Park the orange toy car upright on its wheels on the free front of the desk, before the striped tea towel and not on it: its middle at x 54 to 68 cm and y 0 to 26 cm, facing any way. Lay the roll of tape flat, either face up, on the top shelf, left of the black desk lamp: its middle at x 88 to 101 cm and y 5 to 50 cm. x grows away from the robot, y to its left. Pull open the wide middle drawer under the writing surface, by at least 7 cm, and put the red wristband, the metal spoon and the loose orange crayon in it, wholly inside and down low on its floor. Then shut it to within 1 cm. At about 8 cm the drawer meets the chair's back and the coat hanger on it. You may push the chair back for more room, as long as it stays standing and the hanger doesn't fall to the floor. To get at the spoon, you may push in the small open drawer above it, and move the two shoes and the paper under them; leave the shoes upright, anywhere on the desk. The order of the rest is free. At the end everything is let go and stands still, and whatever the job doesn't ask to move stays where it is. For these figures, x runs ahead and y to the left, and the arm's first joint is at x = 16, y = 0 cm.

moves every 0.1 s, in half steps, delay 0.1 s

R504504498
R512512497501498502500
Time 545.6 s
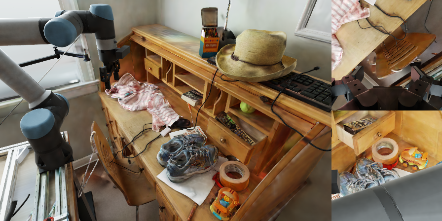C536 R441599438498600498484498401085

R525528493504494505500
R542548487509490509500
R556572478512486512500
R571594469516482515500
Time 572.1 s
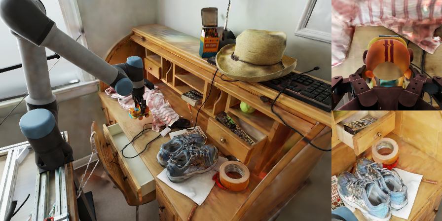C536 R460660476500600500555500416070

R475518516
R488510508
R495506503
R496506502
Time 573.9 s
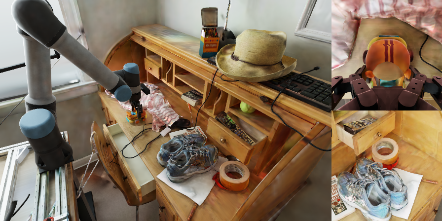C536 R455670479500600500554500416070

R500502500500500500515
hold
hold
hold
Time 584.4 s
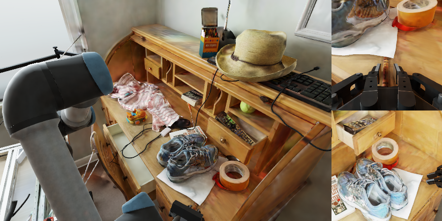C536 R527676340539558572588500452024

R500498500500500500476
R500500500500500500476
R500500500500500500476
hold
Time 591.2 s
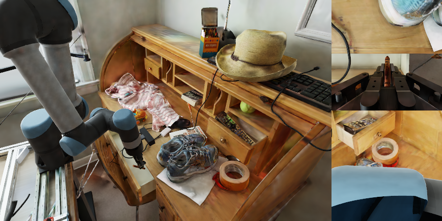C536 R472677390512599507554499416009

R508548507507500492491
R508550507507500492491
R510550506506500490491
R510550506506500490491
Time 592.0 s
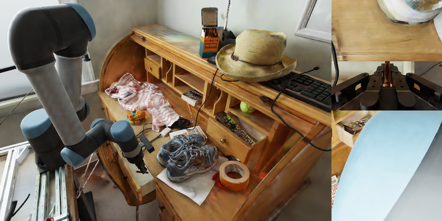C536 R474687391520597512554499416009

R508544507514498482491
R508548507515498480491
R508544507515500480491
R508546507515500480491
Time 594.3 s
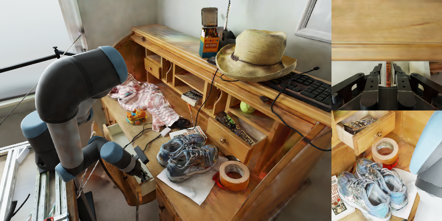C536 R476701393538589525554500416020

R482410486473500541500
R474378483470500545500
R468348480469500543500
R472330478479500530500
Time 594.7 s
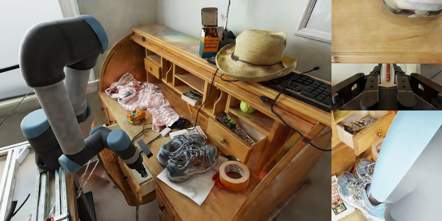C536 R474691392524596516554501416020

R476322478486500518500
R483362484493500508535
R503372468502498495535
R520380449507498486535
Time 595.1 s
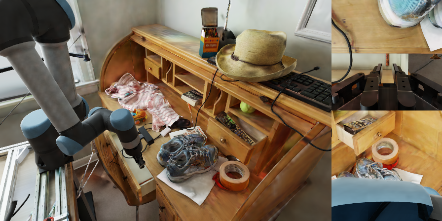C536 R471672389514599510554501416020

R543380427512496479535
R557378409515496475526
R565378399516496473513
R570378394518496472500
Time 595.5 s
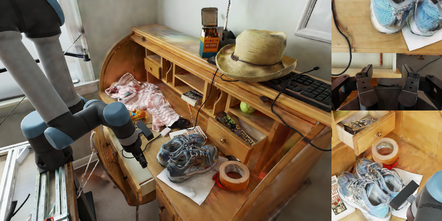C536 R475659382520597515555501417055

R572380391518494472500
R573380388518494472500
R573378388518494472500
R573378388518496472500
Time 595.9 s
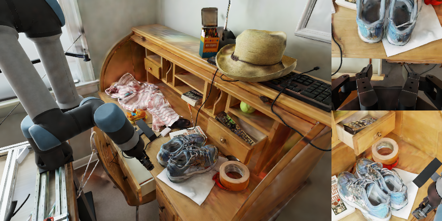C536 R484645369531592523557501418055

R555406414514496478500
R536436441510498484500
R521462466506498490500
R511482481
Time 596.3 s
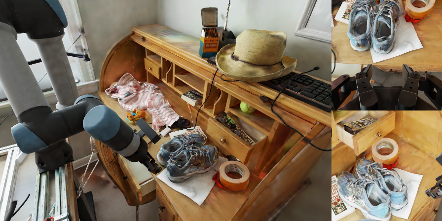C536 R491633358539588529559500419055

R506490490
R505496496
R502498499
R502498499
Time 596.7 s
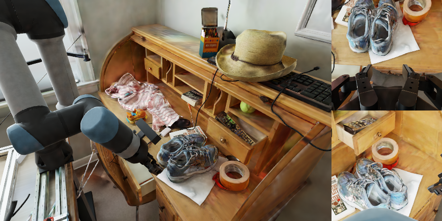C536 R492631357540586530559500419055

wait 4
R512502497499500498500
R549500486499500494500
R604500473501500484500
R670502462503498474500
R731510460507496463500
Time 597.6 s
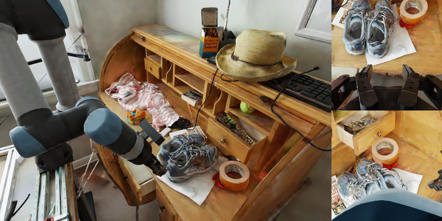C536 R497631355543585530559499419055

R779526468510492455500
R727526479509494463500
R743546500512490459500
R748566525513486458500
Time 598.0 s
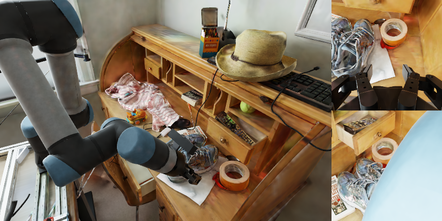C536 R526633350555577533560492420055

R694558528511488466500
R700576549514486465500
R689592568517484466500
R679602584517482466500
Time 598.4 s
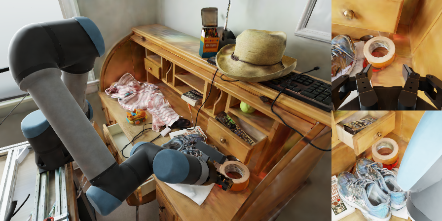C536 R552640353564566540562486423055

R655602590517480470500
R614586579513484476500
R572560559510488484500
R539538537506492490500
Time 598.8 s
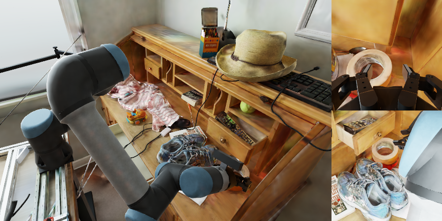C536 R571652362569554549566483426055

R519520522504496494500
R510510511
R503504507
R502502504
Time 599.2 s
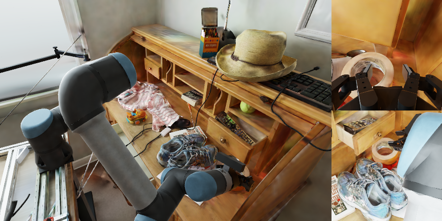C536 R575655365569551551567483427055

hold
hold
hold
hold
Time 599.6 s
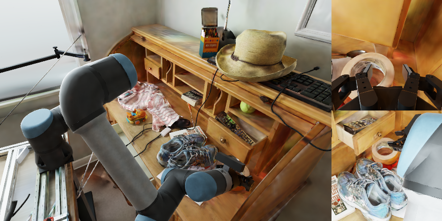C536 R575655366569550552567482428055

hold
R505510502
R512520503
R519530507
R523536507
R524540509
R526542508
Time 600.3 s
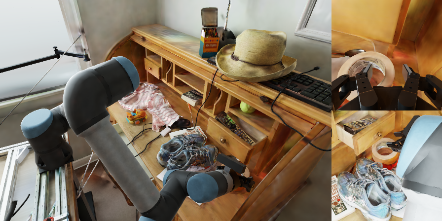C536 R577658366569550552567482428055

R526542508
R522536505
R518530505
R512522503498500501460
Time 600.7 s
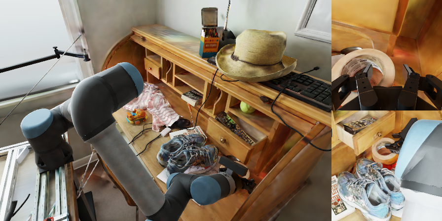C536 R580663367569550552567482428055

R507514501498500501460
R504508500498500501460
R502504499
R502504499500500500460
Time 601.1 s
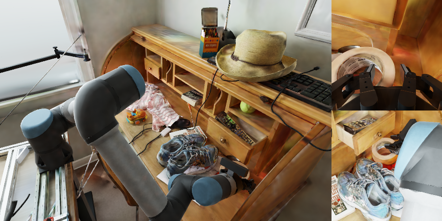C536 R581665368569551552567482428039

R502502499500500500467
R500502500500500500474
R500502500500500500474
R499502498501500502474
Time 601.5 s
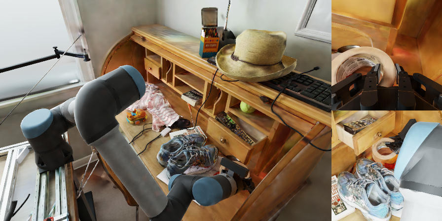C536 R581665368569551552567482428026

hold
hold
hold
hold
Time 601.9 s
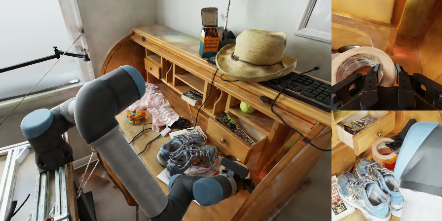C536 R581665368569551552567482428026

R473470480503504505490
R445438459504506509490
R417414435508512516490
R396398416512514521490
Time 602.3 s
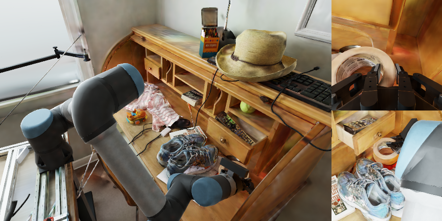C536 R579663366568552551567485427026

R382388410514518524490
R406412427511514519490
R402408429512514521490
R399398437509510514490
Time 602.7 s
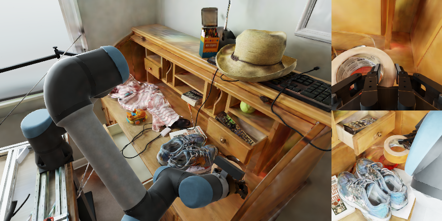C536 R567652356566555550563494423026

R390384439507506510490
R410404454503504505490
R405394472
R399386488
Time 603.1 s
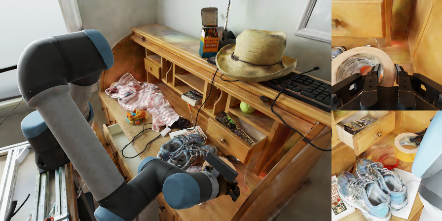C536 R555641349565558550561500421026

R395378525
R390374558
R416402557
R418408579501498497490
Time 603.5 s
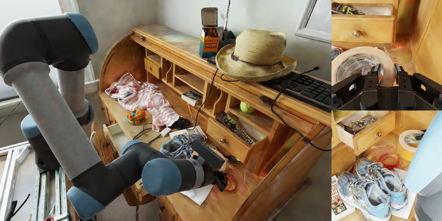C536 R544627351565558549560500420026

R419410591
R412404610
R408398623500496500490
R427420599
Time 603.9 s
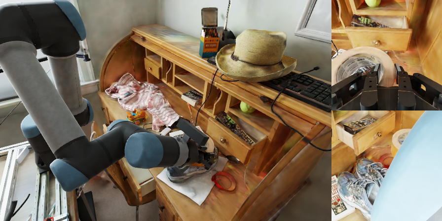C536 R534617361565558550561500421026

R424418602
R421416606
R416408617
R408402628502498499490
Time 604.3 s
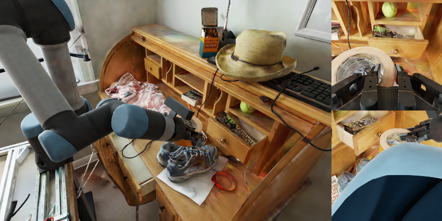C536 R525607373564558551562500422026

R428424600
R424422602
R421420606499498498490
R414410618
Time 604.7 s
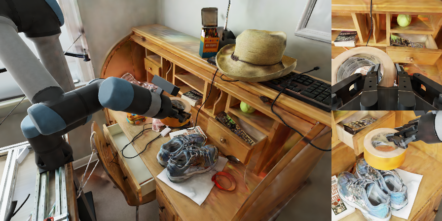C536 R516597386564558551563500422026

R408404628499496498490
R426424601
R424424602
R421422606
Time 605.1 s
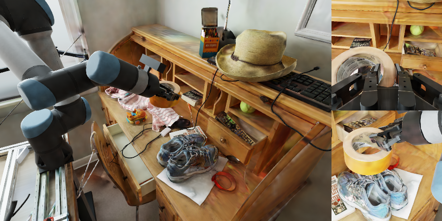C536 R506586400563558552564500423026

R413412616
R407406626500498500490
R425426599
R422424603
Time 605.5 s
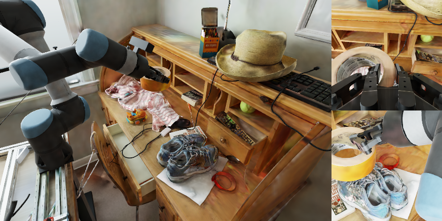C536 R497576413563558552564500423026

R421420606
R415410615500498500490
R409402625
R427422599
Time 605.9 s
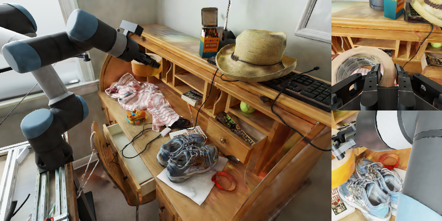C536 R488567425562558553565500424026

R448444569
R468466540
R481482520
R489490510
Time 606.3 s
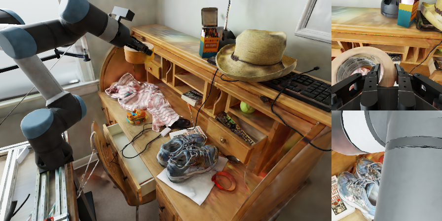C536 R481560435562558553565500424026

R494492505
R496494502
R498496501
hold
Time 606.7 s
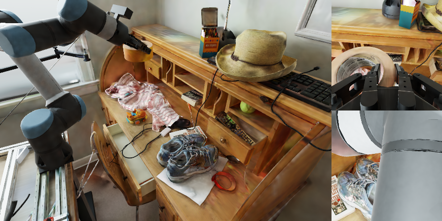C536 R480559436562558553565500424026

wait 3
R505500502500498500490
R519494513499496503490
R542486529496496506490
R572478554491494509490
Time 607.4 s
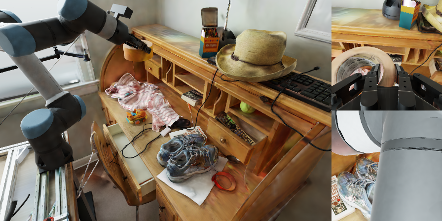C536 R481558436562558553566500425026

R604474588489494510490
R634472629487496510490
R657476678488496508490
R668486730491498504490
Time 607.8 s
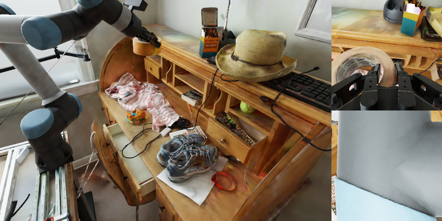C536 R492555445558563552567500426026

R631494695494500501490
R624504736
R606516773502504495490
R579516724502502495490
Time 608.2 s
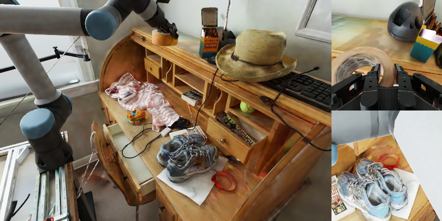C536 R509553470557565551568498427026

R563524760506504493490
R542532777510504493490
R525528722508504494490
R510534727511502495490
